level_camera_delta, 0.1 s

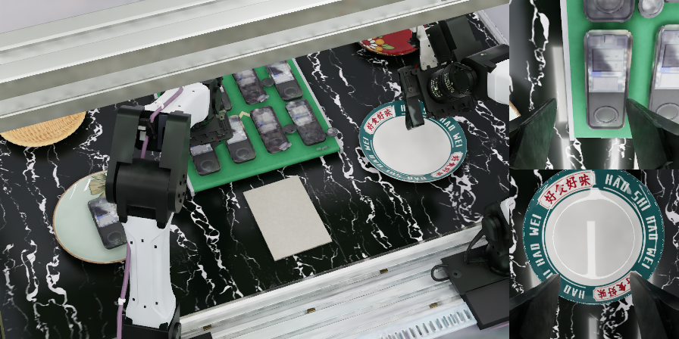R 307 1080 943, -19 83 53, 94 0 34, 64. L -114 1134 921, -19 86 48, 94 1 35, 68. Camera 1198, 0 80 61, 100 0 0

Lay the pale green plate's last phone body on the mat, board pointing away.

R500500500 L449476450480498492501
